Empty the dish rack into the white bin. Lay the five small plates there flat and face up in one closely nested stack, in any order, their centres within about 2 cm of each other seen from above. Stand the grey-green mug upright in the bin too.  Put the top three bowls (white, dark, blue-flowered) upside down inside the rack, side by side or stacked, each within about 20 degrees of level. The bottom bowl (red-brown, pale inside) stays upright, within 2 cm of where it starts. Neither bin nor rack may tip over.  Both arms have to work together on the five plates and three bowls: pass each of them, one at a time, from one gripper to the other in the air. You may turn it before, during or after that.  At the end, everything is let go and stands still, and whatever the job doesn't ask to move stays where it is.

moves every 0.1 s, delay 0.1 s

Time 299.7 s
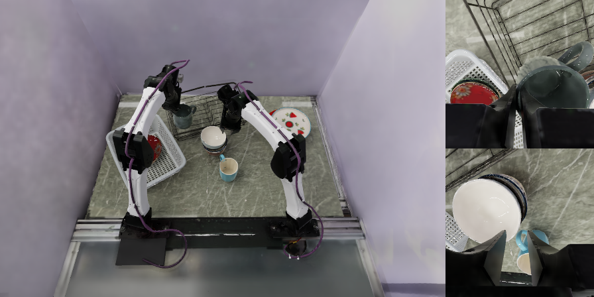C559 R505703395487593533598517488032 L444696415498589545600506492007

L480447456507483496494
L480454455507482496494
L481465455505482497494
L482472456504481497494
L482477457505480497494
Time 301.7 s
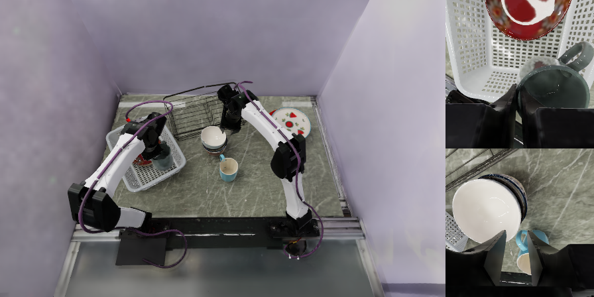C559 R505703395487593533598517488032 L427703359466589531579509560007

L501504506511495501494
L502500507511496501494
L501499507510496500494
L500498507510496500494
L500499506509496500494
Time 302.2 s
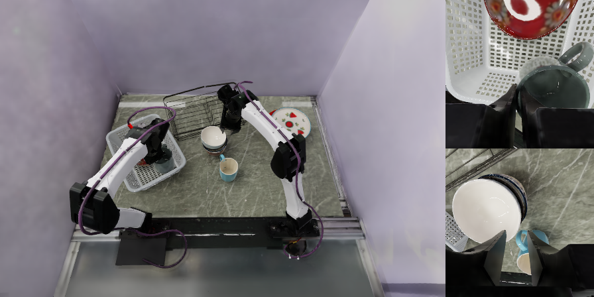C559 R505703395487593533598517488032 L427707358465588532577508563007

L500499505509497501494
L500496506509497501494
L501493506509498501494
L501492506508498500494
L500491506508498500494
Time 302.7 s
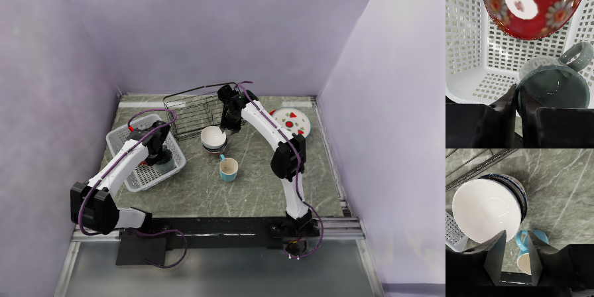C559 R505703395487593533598517488032 L428709358464588532576508564007

L500491506508498501494
L500491506508498501494
L499492505507499501494
L499495504505499500494
L499498503
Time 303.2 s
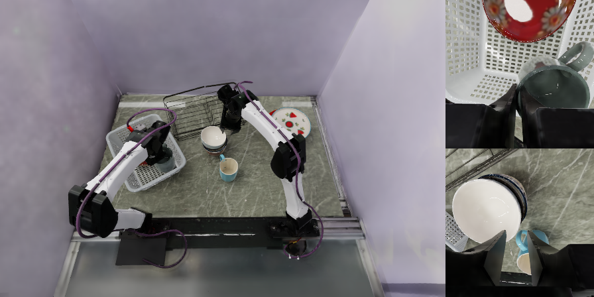C559 R505703395487593533598517488032 L428707359464585537576503565007

hold
hold
hold
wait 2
R501502500499500500500 L496504503499503500494
R502504501498500500500 L492507505499505500494
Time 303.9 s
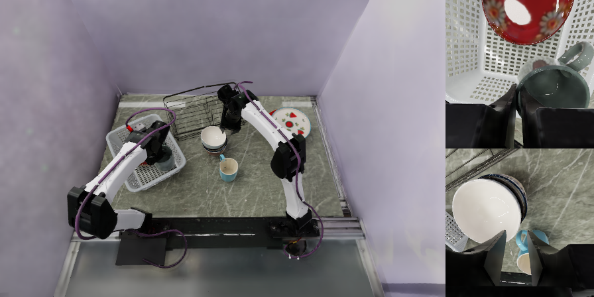C559 R505703395487593533598517488032 L428707360464585539575502566007

R502506502497500500500 L489509508499508501494
R502509503496500500500 L487509509500509500494
R501512502496500500500 L493514508500509499494
R500516501497500500500 L499519506501508498494
R499517499 L503523505501506497494
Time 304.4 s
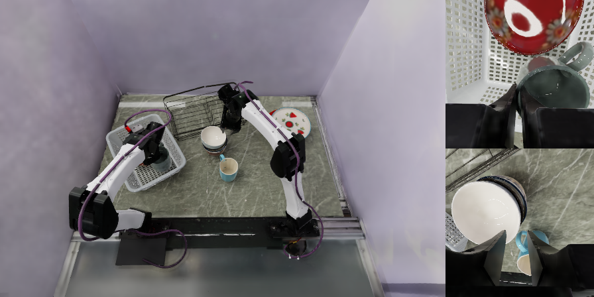C559 R505704396487594532598518487032 L423713361463584539578506562007

R499520499 L505524505501505497494
R497519499 L505521507502504497494
R496517500 L504520507502503497494
R495515500 L504517507501503497494
R495514500 L504515506501503497494
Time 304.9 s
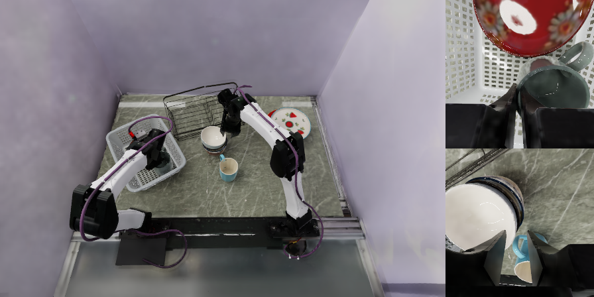C559 R505711395488595530598516487032 L423721361464584541579505561007

R495510500 L504512505500503497494
R496508500 L503509504500502497494
R496507500 L503506504499502498516
R496506499 L503505503499502498516
R496503499500500501492 L503505502498502498514
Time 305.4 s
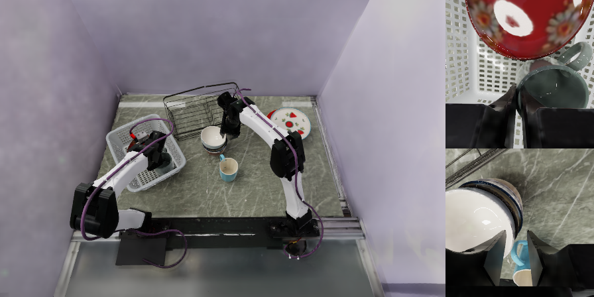C559 R505714396488595530598516487032 L423723363465583543579502561021

R497502498500500501492 L502505499497502498500
R498502497499500501494 L502506498496502498500
R498502497 L502506498496503498500
R498502497 L502505497496503499500
R498502498 L502503497497502499500
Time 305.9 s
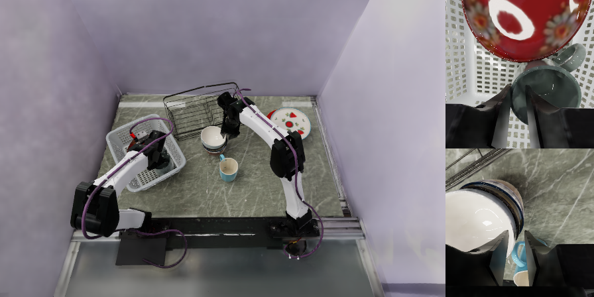C559 R505715396488595530598517487025 L423724363466584542580502560022

R498501498500500501485 L501501498
R498500499500500501485 L501501498
R498499499500500500489 L501501498
R499498499
R500498499
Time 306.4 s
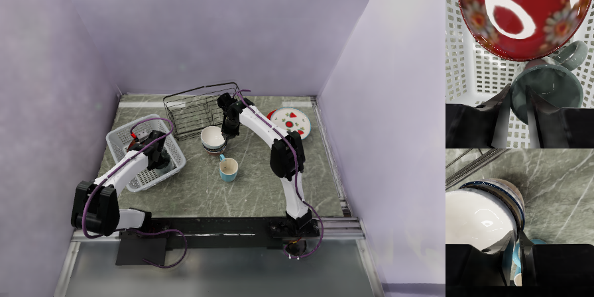C559 R504715395487595530598518487009 L424724363467585542581503559022

R501498499
R501498500
R501498500 L500493499
R501498500 L500487500
R501498500 L499473500
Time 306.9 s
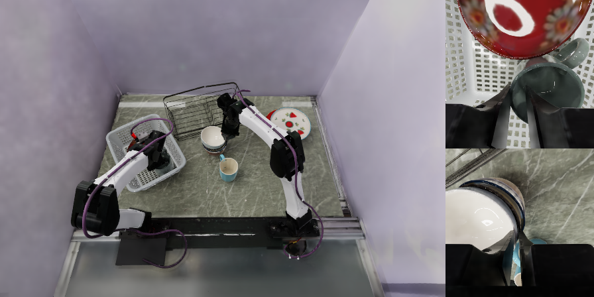C559 R504715395487595529598517487009 L424724362467586540581503559022

R501498501 L499460501
R500500501 L505446505502502498540
R500502501 L510436509503504496540
R500502501 L521435516504509491540
R500502501 L529441517502513489532
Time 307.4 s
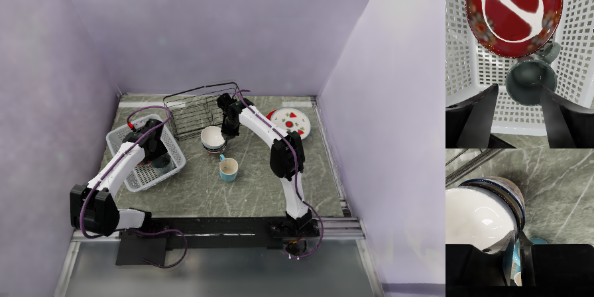C559 R504715395487595529598517487009 L427704368473585546582496557064

R500502501501500500491 L536452519500517487527
R500502501501501500491 L541460521499520486514
R501502501 L543464521500522485500
R502503500 L545463521503523485500
R502503500 L546461520505523485500
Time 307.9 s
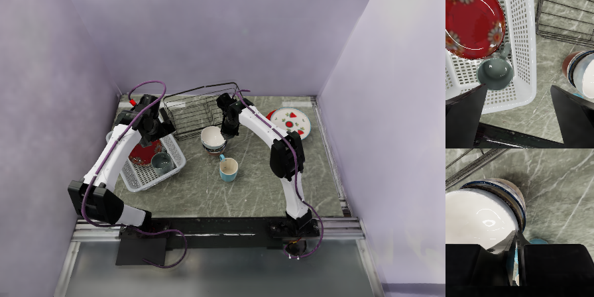C559 R503715395487595530598518487004 L440687378498586551589478539091

R502503500 L547461520506524485500
R502496500 L547460519507524485500
R502489500 L547459518507525485500
R502478500 L546457516508525486500
R502467500 L546454514510526486500
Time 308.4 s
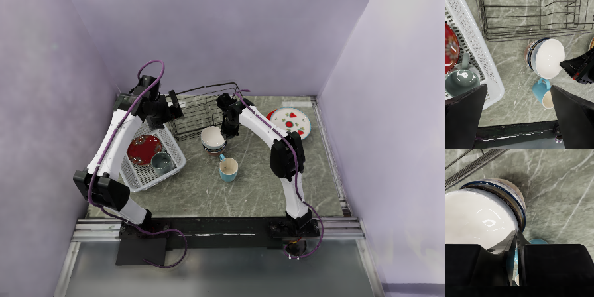C559 R504714395488595530598517486004 L455672388526579555590459515091

R501453500 L535467506507520490500
R499448500 L523481500505514494500
R495459501502494510497 L513492495502508497500
R492474501503488519497 L509495496502506499500
R488490502506482526497 L507495497502504499500
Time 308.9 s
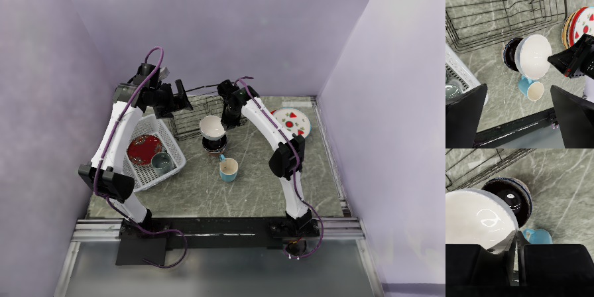C559 R503699395484593533597521489004 L462665390540574554588452501091

R480482511513478534497 L507495498502504500500
R470467524523476540497 L506495499502503499500
R461456531529474543497 L504495500
R458452531532471542497 L502496501
R459451530533469541497 L500497502
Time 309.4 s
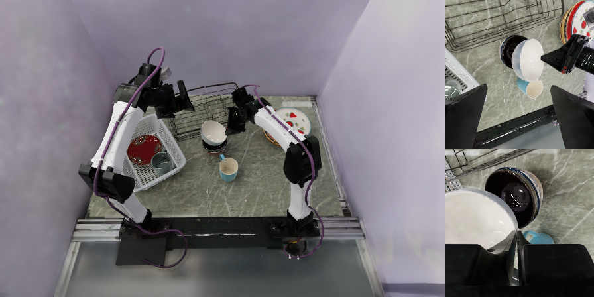C559 R501703395450580533586549511004 L463664389543573553587451497091

R461449528535468538497 L500497502
R464446526537468537497 L500498501
R466442523539467535497 L500498501
R467442521540466533497
R468446520541466529497
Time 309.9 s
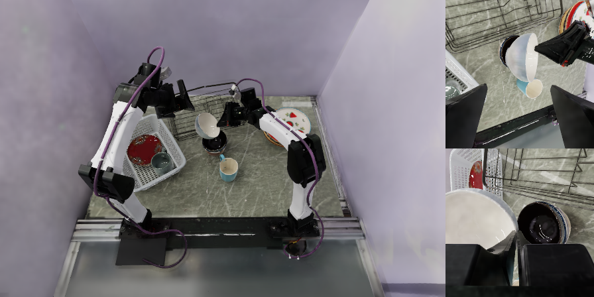C559 R491693403418546534557565550004 L463664389543573553587451497091

R469455519541467526497
R465458523540468523497
R461451528541469522497
R471450522534477517497
R483458509526483513497
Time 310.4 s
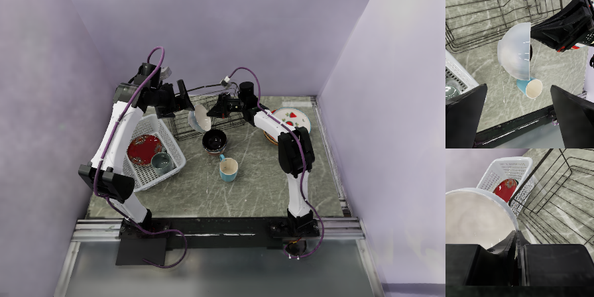C559 R479685413403516519524550583004 L463664389543573553587451497091

R495469497516489508497
R498475497512491506497
R499478499510493505497
R499479500510494505497
R499482501509495504497
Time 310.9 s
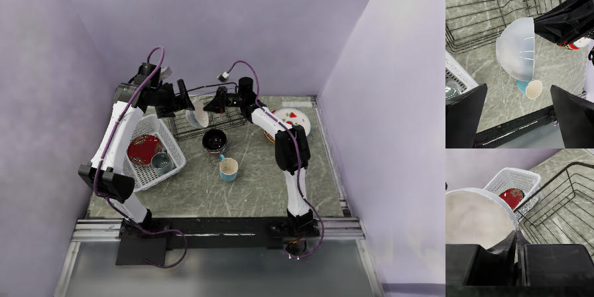C559 R478680412401510513516543589004 L464664389543573554587451496091

R499490500506497503497
hold
R500505501
R500507502
R500508502497501499497
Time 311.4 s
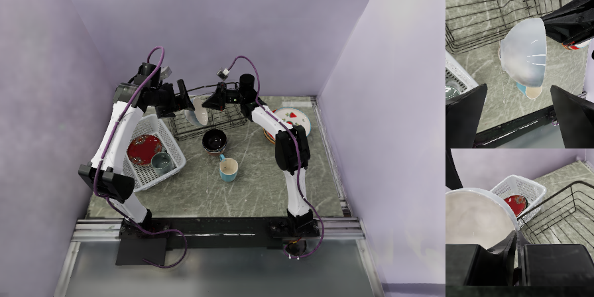C559 R478676411401506509511537592004 L464663389543573554587451496091

R500506502497501499497
R501504501
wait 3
L504506501500499502500
L509512501500499504500
L513521505500499504500
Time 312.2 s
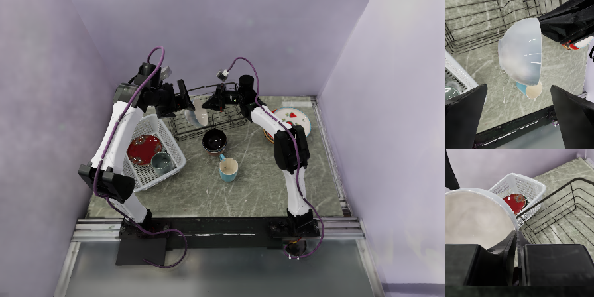C559 R477678411401507509511538592004 L465663390543572554588452495091

L513529508499498503500
L511537513498497502500
L511537516498497501500
L513537517
L514539518
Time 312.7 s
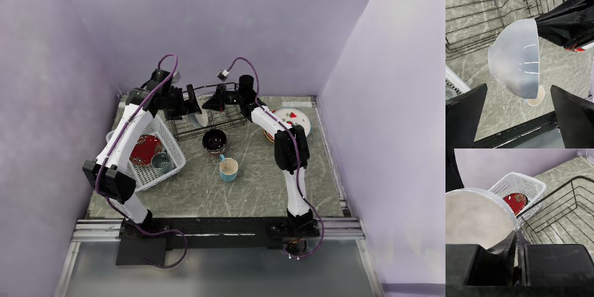C559 R477678411401507509511539591004 L470672392541573555588454495091

L513540516498498501500
L511538515498498501500
L507532512498498501495
L505527510498498501495
L502523507498498501484
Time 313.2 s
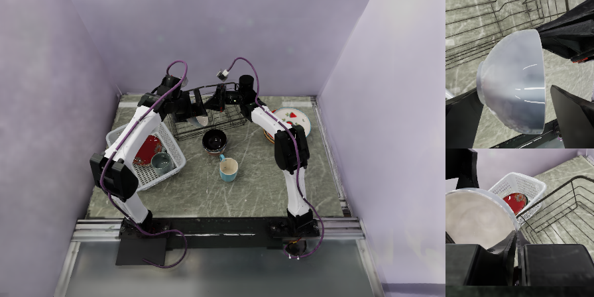C559 R478678411401507509511539591004 L475680397542572556588453495087

L501522504497498501487
L500521502496498501460
R498499498 L501518500496499500460
R497499498 L503517499496500500460
R497499498 L504514497496501499460
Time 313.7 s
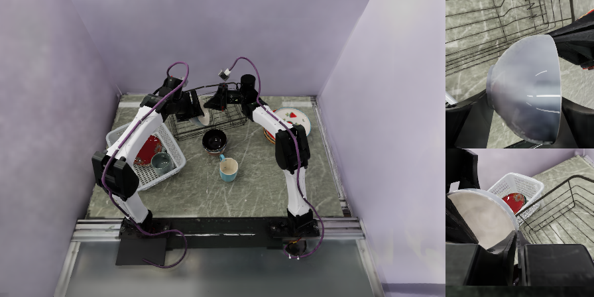C559 R479678413401507510512540591004 L474682399538572557589455497062

R497499498 L504514497496501499460
R497499498 L504513497496502499460
R497498498501500500514 L506511495496504499460
R497497498501499500514 L505509495497504499460
R497496498501499500512 L505509495497504499460
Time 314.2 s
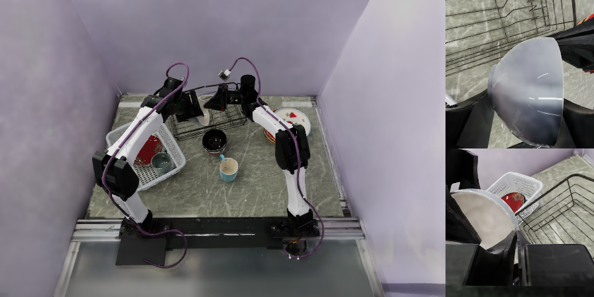C559 R479679413401508511513540591016 L475685398540573555588453498059

R498496499
R501496501 L496490503503499501490
R502496502 L495488503504499501490
R502496502 L496488503504499501490
R507494502 L496488503504499501490
